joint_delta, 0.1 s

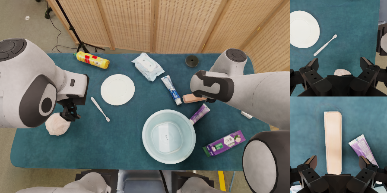R joints 0 10 -6 -140 0 149 27, 485 -304 99, 0 -1 -100, -98 -20 1, 85. L joints 0 -41 1 -154 -1 113 45, 326 252 305, -1 -3 -100, -100 -2 1, 85. Camera 148 -10 871, 37 3 -93, 4 -100 -1

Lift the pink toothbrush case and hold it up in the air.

R491539505529519511472500
